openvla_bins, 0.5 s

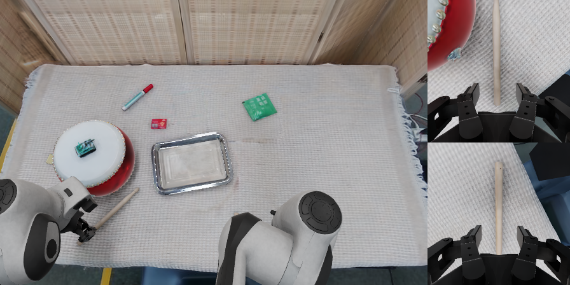R 172 238 731, 1 39 92, -47 81 -34, 50. L -355 221 746, 1 40 92, 72 64 -28, 52. Camera 871, -1 -39 -92

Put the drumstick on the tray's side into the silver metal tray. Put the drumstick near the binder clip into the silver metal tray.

128 142 160 127 127 128 133 122 146 158 128 127 126 135
